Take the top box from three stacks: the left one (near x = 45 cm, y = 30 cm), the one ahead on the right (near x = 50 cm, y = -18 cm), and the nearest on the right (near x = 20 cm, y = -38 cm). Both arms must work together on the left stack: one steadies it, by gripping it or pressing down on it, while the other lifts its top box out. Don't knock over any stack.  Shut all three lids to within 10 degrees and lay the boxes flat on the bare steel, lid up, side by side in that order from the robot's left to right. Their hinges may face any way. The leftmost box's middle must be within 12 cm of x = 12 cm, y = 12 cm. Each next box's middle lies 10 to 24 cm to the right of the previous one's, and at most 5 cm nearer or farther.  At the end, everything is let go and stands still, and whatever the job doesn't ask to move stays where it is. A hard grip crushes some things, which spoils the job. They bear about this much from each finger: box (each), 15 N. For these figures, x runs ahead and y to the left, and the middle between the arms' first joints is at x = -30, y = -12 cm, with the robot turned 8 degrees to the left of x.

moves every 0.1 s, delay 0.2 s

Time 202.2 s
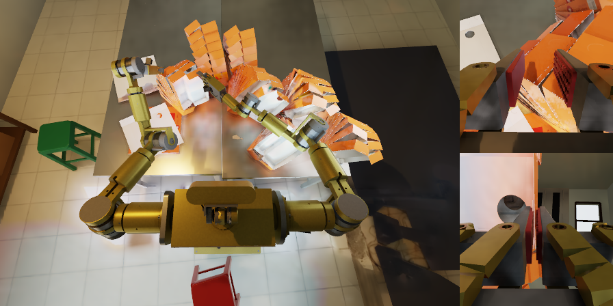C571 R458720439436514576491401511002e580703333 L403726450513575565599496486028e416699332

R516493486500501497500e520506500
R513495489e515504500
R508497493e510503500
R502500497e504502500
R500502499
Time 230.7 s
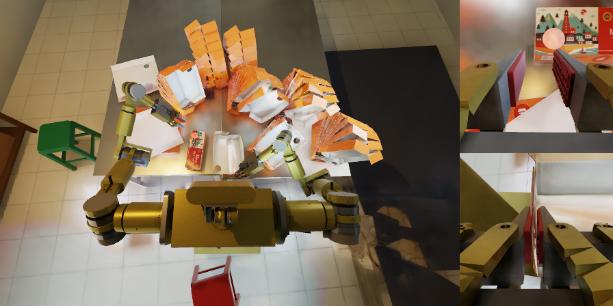C571 R508783313447582480488517598004e599756288 L430771388550586494488499401026e375721324

R494510500501502501500e498506487
R484532501505507502500e492516459
R482545498508510501500e488519438
R489535494505507500500e489513449
R497515494e495505477
R499502496
hold
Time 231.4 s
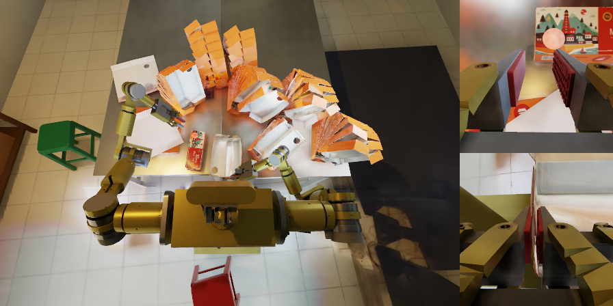C571 R502798312444583493499508600004e595762270 L430771388550586494488499401026e375722324

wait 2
L503502500e499501499
L513507497502500501500e494505496
L528514488e488510491
L542520472501501499500e484513487
L552525452498504497500e482516484
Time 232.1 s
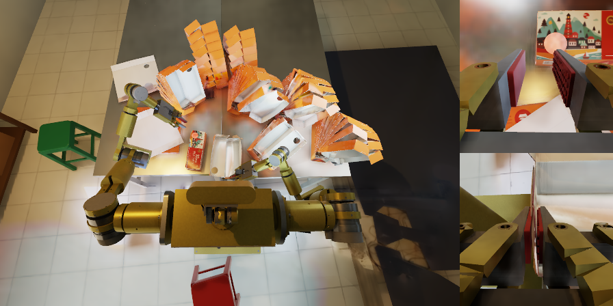C571 R502798312444583493499508600004e595762269 L434772387550587495488501401026e373723323

L558526431495506496500e484515484
L552523421492506495500e485513485
L541519425491506495500e488510488
L522511451493503498500e493506492
L507504481497501500500e498502497
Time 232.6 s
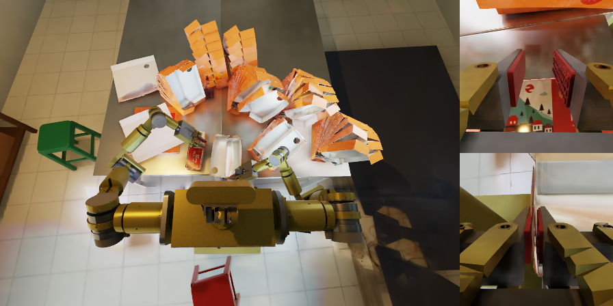C571 R502798312444583493499508600004e595762269 L463784357556582485481495402026e365730316

L501501497
hold
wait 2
L505498499500500499500
L511495499500500498500
L513494499499499498500
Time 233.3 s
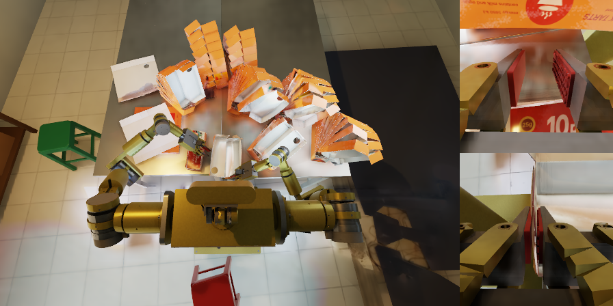C571 R502798312444583493499508600004e595762269 L467786347557580480479490403027e364731314

L513495499
L512495499500500498500
L511493499
L511493500500500498500
L512492500500500497500
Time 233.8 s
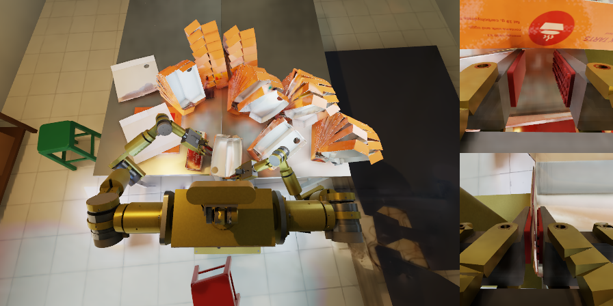C571 R502798312445583493500508600004e595762269 L472784347559578480480490402027e367732315

L512492499
L512492500501500498500
R500500501501500500507 L511492500501500497500
L511492499
L511492499500500498500
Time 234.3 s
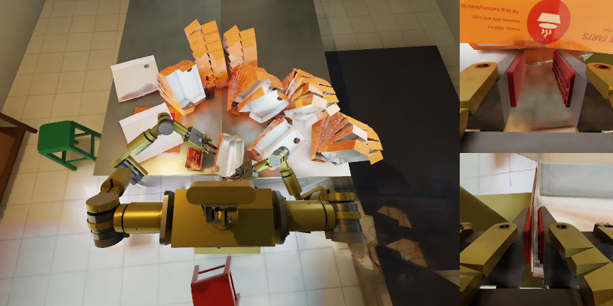C571 R503799312445583493500508600005e595762269 L478779348562576482480493402027e369732316

L511491499500500497500
L511491499
L512492499500500498500
L511492499
L510492499500500498500
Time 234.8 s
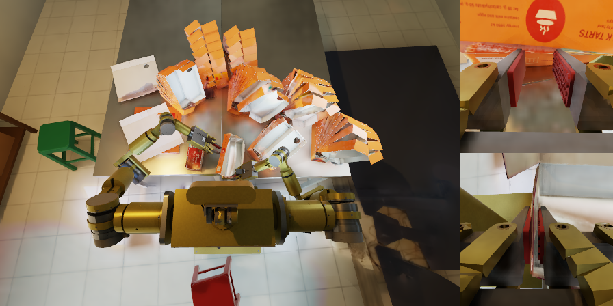C571 R503799312445583494500508600005e595762269 L485774348566573482480493402027e372732317

L511491499500500497500
L510491499
L511491498501500498500
L511491499501500497500e507504499
L510492499
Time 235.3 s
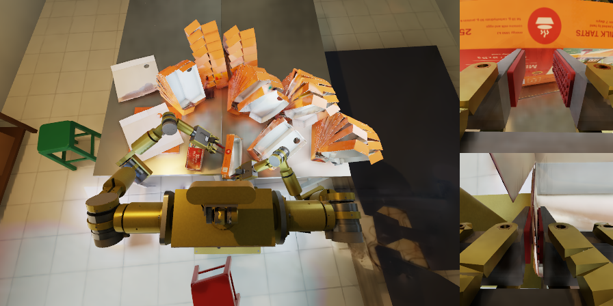C571 R502798312444583494500507600004e595762269 L490770347568571482480494402027e375732318

L506495499
L501498500
hold
hold
R500500500500500500524
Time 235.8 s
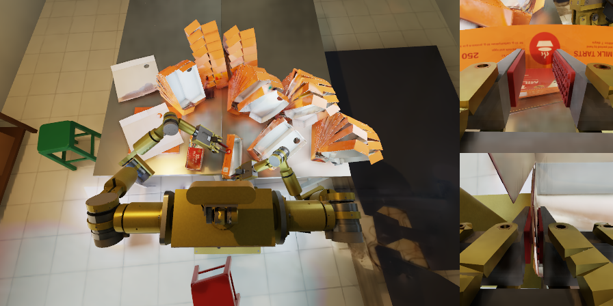C571 R502798312444583494500507600004e595762269 L494767346570569482480495402027e377733318

R500499500500500500524
R500499500500500500518
hold
hold
hold
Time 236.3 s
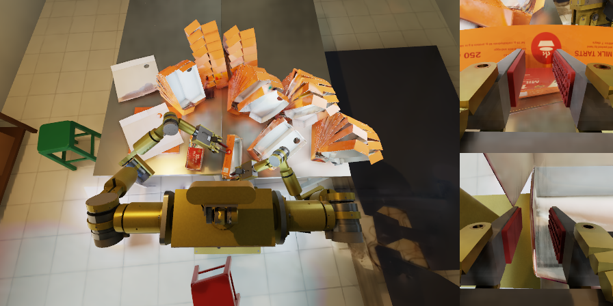C571 R502798313444583494500507600027e595762270 L494767346570569482480495402027e377733318

R500497500499499499500e497499505
R502489502499497497500e491497516
R504478504499496496500e485494527
R506469505499495494500e479489536
R511463505500494491500e474484542
R515460503501493490500e473480543
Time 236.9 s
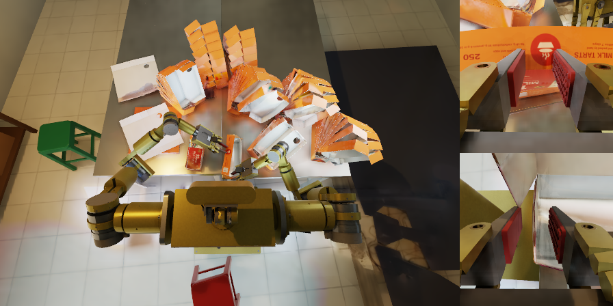C571 R504792313449586489495509599027e590759277 L494767346570569482480495402027e377733318

R516459503501493491500e474477541
R516463502501495491500e477477535
R514470501501496493500e482480526
R509482501501497496500e489488515
R502493501e496495506
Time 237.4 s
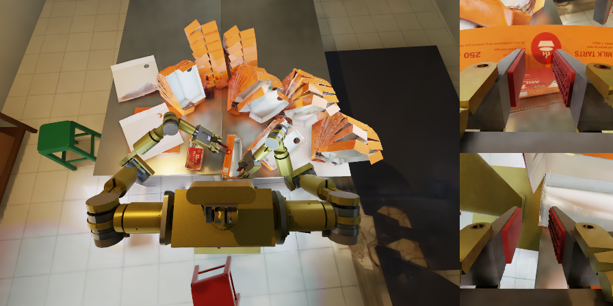C571 R513772314467593485485511598027e577750297 L494767346570569482480495402027e377733318

hold
hold
hold
hold
L515510498500500499500e509505498
L542528494501499498500e526512495
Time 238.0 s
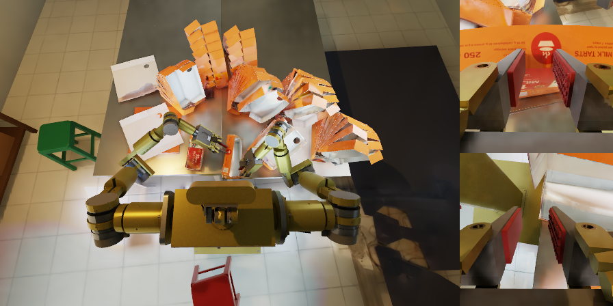C571 R514769314470594485484510598027e575747300 L494767346570569482480495402027e378733318

L546530491e529512495
L522514492e516505498
L505502497
hold
hold
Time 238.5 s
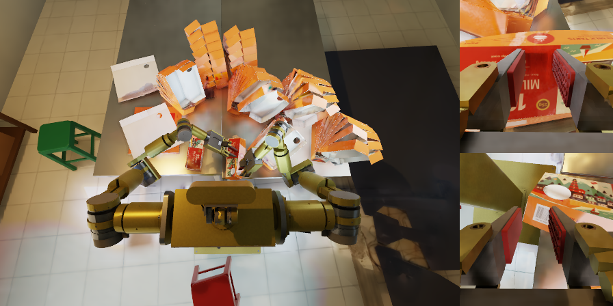C571 R514769314470594485484510598027e575747300 L508777344571569483480496402027e386737316

hold
L502512500e501503497
L504536499e502509491
L503541497501500501500e502511490
L501521497e501505495
L500504499
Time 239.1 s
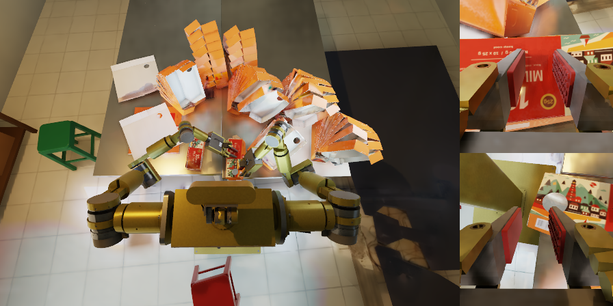C571 R514769314470594485484510598027e575747301 L509785345571569484480497402027e386738315

hold
hold
hold
L490493509500499500500e493496503
L461474533502495502500e475487508
L425448558505492503500e454473513
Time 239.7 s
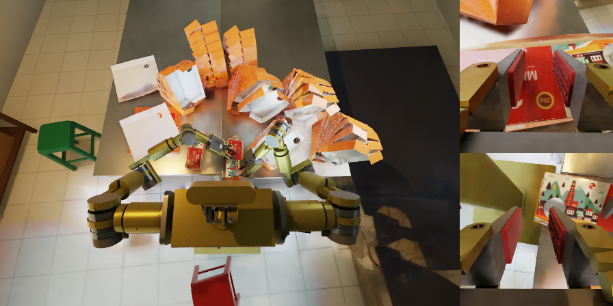C571 R514769314470594485484510598027e575747301 L509789344570569484480497402027e387740314

L398422570509490504500e437460513
L383402567514488505500e431450508
L381392549517489506500e432445500
L392398529517490507500e441447493
L417419511515493507500e456457490
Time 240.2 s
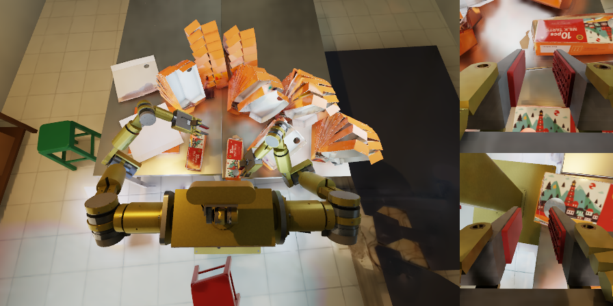C571 R514769314470594485484510598027e575747301 L462750372567574506496512401027e360722318

L450451503510496505500e473474491
L482481502505498501500e490490496
L497496501
hold
hold
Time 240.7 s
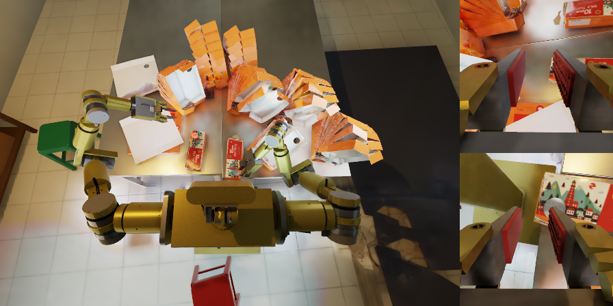C571 R514769314470594485484510598027e575747301 L431721376559577526503530405027e342706315

hold
R500500501501499500500e500499501
R499500502503496499500e500497504
R497501504506491497500e500494509
R496502506510486496500e500490512
R496503509513482494500e500487516
R497504512514478492500e500483519
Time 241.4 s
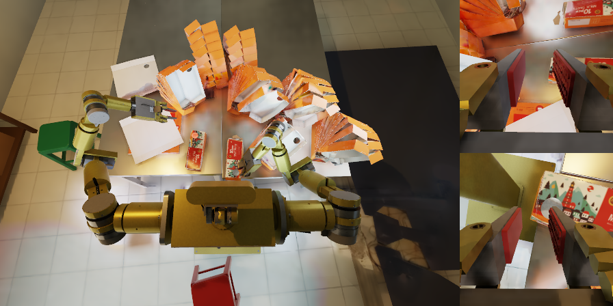C571 R514769314473595487478507597027e575745302 L431721376559577526503530405027e342706314

R499505515516475490500e501480522
R502507520519474488500e502477523
R506509526520473485500e502475524
R510509532520472482500e502471525
R515507539521471479500e502468525
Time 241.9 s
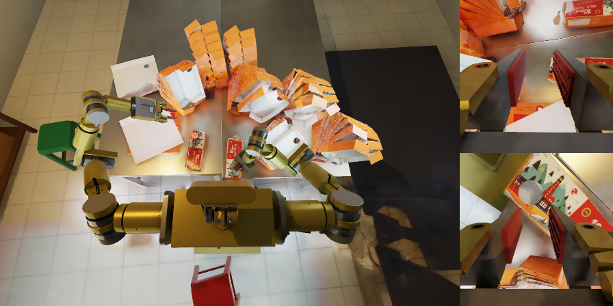C571 R513772323492599511434487574027e576735314 L431721376559577526503530405027e342706314

R521504547522471476500e503465525
R525499554522473474500e504463524
R529493561522475471500e504460522
R532486567522476469500e504459520
R535477570521479469500e506458518
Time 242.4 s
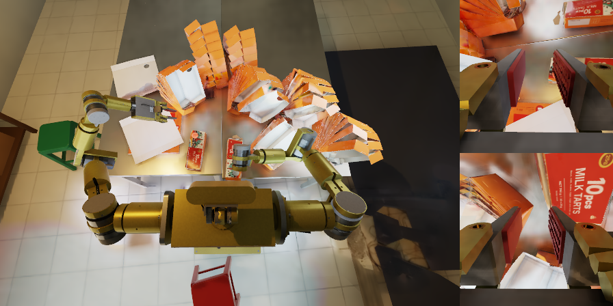C571 R523775348517584552403504525027e578717327 L431721376559577526503530405027e342706314

R536469569520482468500e505458515
R534460569520484468500e504458512
R533453565519488470500e504460510
R530450558516491472500e504463507
R526450550514493474500e503466505
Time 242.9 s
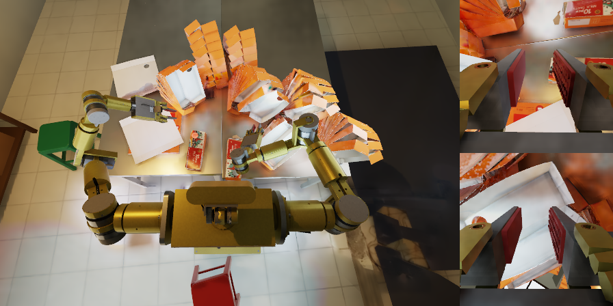C571 R539761382529547584414551502027e579697335 L431721376559577526503530405027e342706314

R523453542513495478500e502471503
R517460533510496483500e502477502
R512470522507498487500e501483501
R507482512504499492500e499491500
R502493504502500497500e500497500
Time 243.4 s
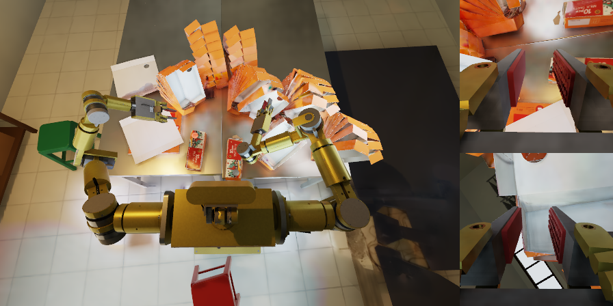C571 R552737407530510595444582509027e581680337 L431721376559577526503530405027e342706314

hold
hold
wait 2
R498500512500498497500e494493499
R495495536502496492500e482481496
R495487540503497492500e479480495
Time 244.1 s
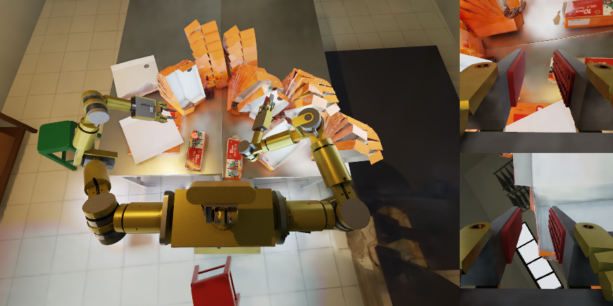C571 R553732412530503595450586512027e580677337 L431721376559577526503530405027e342706314

R497489519502499496500e489490497
R499496504
hold
hold
hold
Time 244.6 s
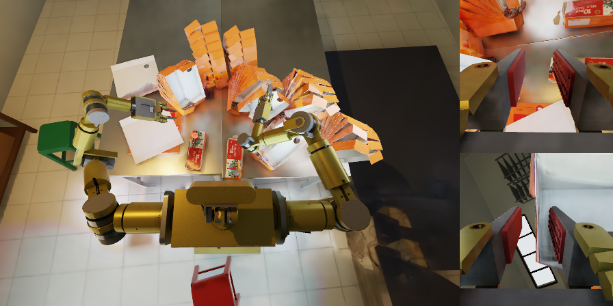C571 R551728423526498596457589513027e575671336 L431721376559577526503530405027e342706314

R500500499500500500479
R500500499500500500479
R500500500500500500488e508508502
Re508508502
R501502499
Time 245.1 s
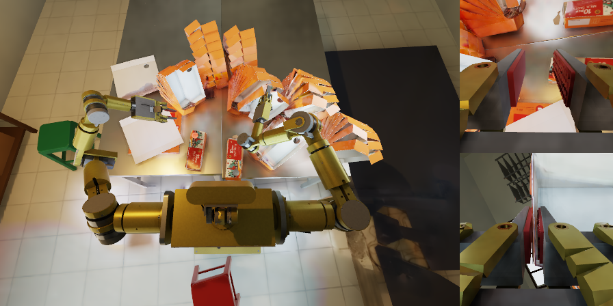C571 R551728423526498596457589513004e575671336 L431721376559577526503530405027e342706314

hold
hold
R499499498498503500500e502503500
R497497494493508500500e500502500
R495497492492508501500e500500499
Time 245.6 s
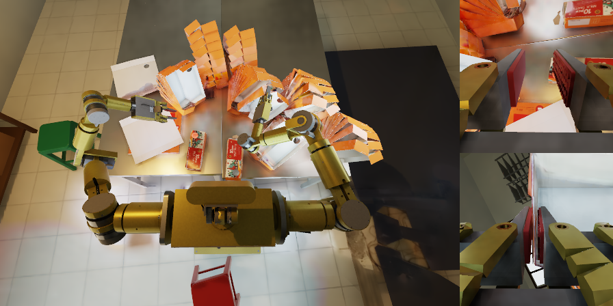C571 R551729423526499596457589513005e576672336 L431721376559577526503530405027e342706314

R497499496497503501500e501500500
hold
hold
hold
hold
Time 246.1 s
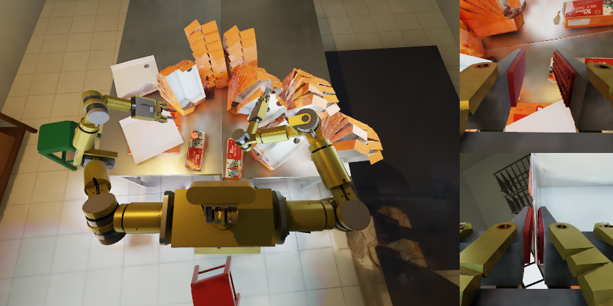C571 R550729420534507594458590509005e576673336 L431721376559577526503530405027e342706314

R499498498497502501500e502500500
R497496493491506501500e502500500
R496495492491507501500e500500500
R498498496496503501500e499500500
hold
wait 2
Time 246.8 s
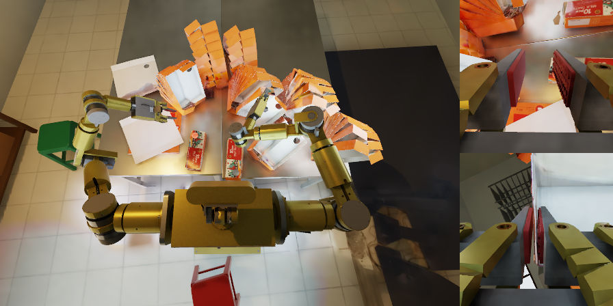C571 R549727418541516590458591503005e576673336 L431721376559577526503530405027e342706314

hold
R498498498497502501500e500500500
R496496493491504501500e500500500
R494494489487505502500e501499500
R494495491490504503500e500500500
R497498497496502502500e499500500
hold
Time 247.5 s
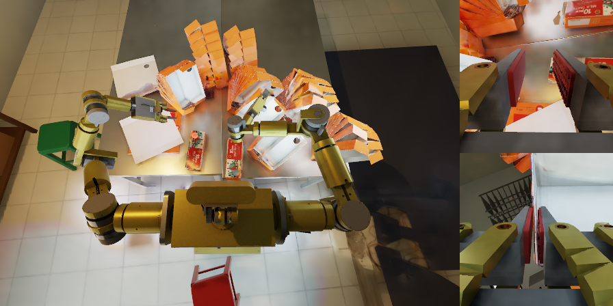C571 R547725414545528585456590493005e577673336 L431721376559577526503530405027e342706314

hold
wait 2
R495504494499500504500e500501500
R484511481498502514500e501504500
R471517466496504526500e501507501
R463516457495506532500e502508501
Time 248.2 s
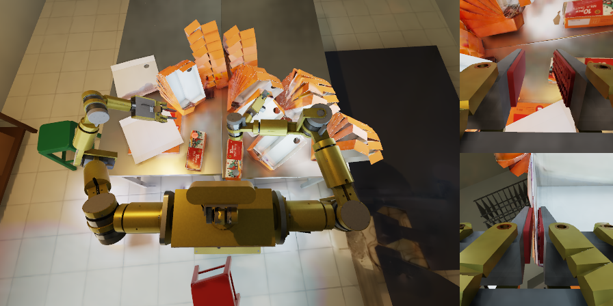C571 R545726412545534583450586492005e577673336 L431721376559577526503530405027e342706314

R462509457495507532500e501508501
R468502463495506528500e502507501
R480498477496504517500e502504501
R493499492499502506500e500502500
hold
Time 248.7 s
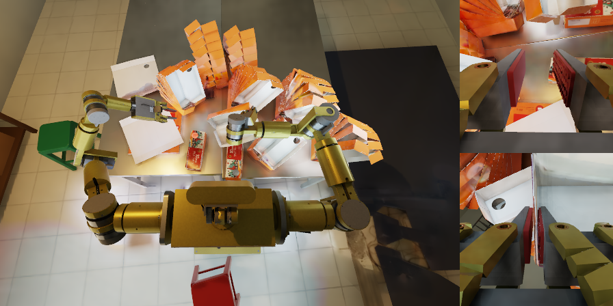C571 R529731392529560575414550493005e578676336 L431721376559577526503530405027e342706314

hold
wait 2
R498503499499500501500e500502500
R493510494498501505500e500508500
R487520487496503510500e499515500
R480529481494505514500e498522499
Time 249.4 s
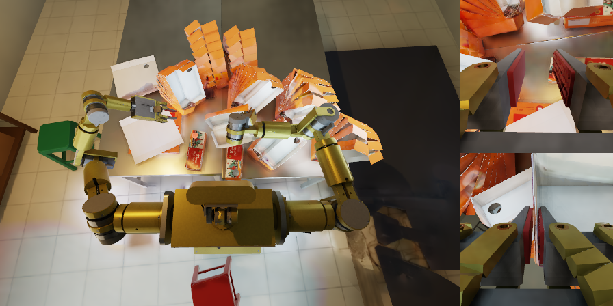C571 R526732389526563573410544494005e578678336 L431721376559577526503530405027e342706314

R475536475492507518500e497529498
R471540468489509521500e497535496
R467542463487512523500e496540493
R465542458486515524500e496543490
R463540454484517525500e496545487
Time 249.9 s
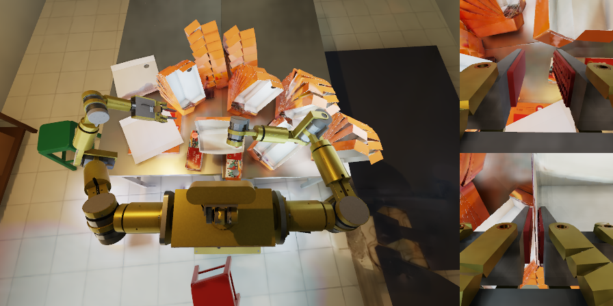C571 R515748378513577562401516501005e577690335 L431721376559577526503530405027e342706314

R463536452481520525500e497547483
R464532452480523525500e497546480
R465527453480524524500e497545477
R468522455478525521500e497543474
R471518460477526519500e496539472
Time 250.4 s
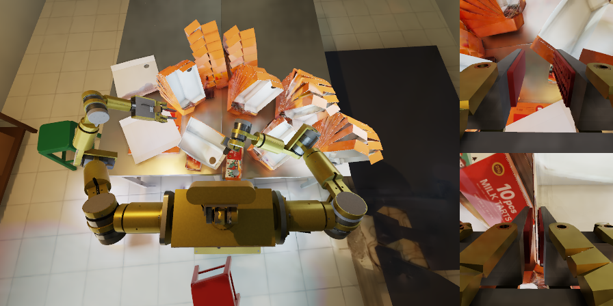C571 R494770351486594531415473544005e575716326 L431721376559577526503530405027e342706314

R474515463478527517500e497538470
R478512467479526514500e497533470
R481510472479524512500e498529471
R485509477481521510500e499525473
R489507481484518508500e499521476
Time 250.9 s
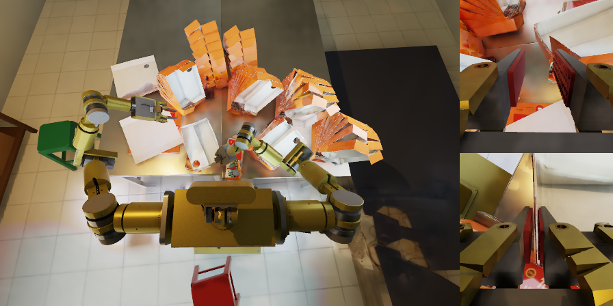C571 R481778332465594507454477586005e574735313 L431721376559577526503530405027e342706314

R492506486486515506500e499516480
R494504490490511504500e499511485
R497502495495506502500e500506492
R499501498e500502497
hold
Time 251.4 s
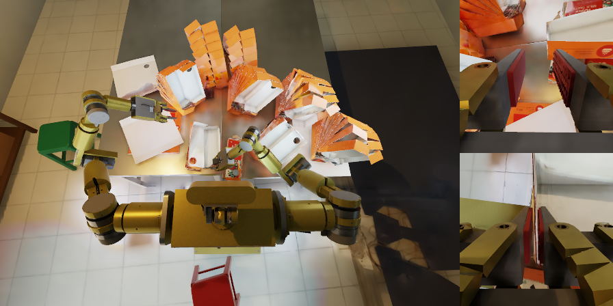C571 R474781323452588494487500599005e573745301 L431721376559577526503530405027e342706314

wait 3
R497518500499502499500e500504494
R493553499498505496500e500511483
R495560496498505494500e499511481
R499529494499502497500e499505490
R500505497
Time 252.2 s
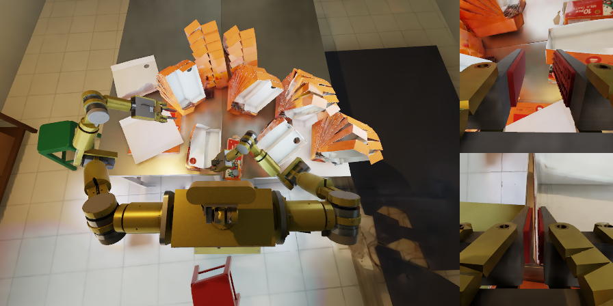C571 R472794324455589495494503600005e573748297 L431721376559577526503530405027e342706314

R500501500
hold
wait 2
L502518498496500501500e501505499
L507563490488502502500e503520494
L510609475479504503500e505536486
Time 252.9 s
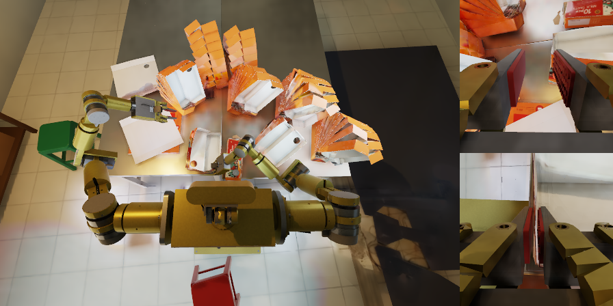C571 R472799322456590495494503600005e573749294 L431722376559577525503529404027e342707314

L509634455475505504500e506544480
L506622446478504504500e505540477
L503581456484503502500e504527483
L501532479493502501500e502511493
L500505496
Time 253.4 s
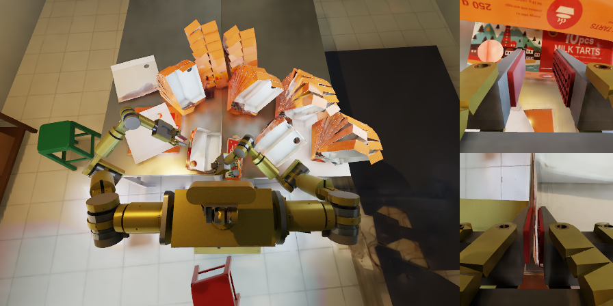C571 R472799322456590495494503600005e573749294 L434778358554584492496493400027e344723306

L500500500
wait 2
L506499500500500499500
L512497499500501498500
L514496499500502498500
L514496499500502498500
